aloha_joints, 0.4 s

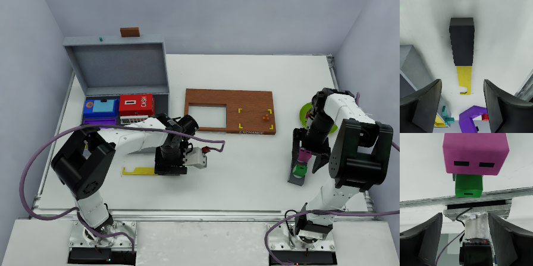R joints -10 101 68 -73 -3 6, 209 -328 102, -27 10 -96, -27 -96 -2, 61. L joints -44 101 63 -52 0 47, 220 133 66, 0 0 -100, -100 1 0, 56. Camera -166 6 976, 49 0 -87, 1 -100 0
[-0.762, 1.760, 1.106, -0.916, 0.000, 0.817, 0.64, -0.167, 1.764, 1.189, -1.272, -0.058, 0.101, 0.70]

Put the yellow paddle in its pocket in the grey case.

[-0.762, 1.760, 1.106, -0.916, 0.000, 0.817, 0.63, -0.181, 1.775, 1.231, -1.270, -0.042, 0.127, 0.70]
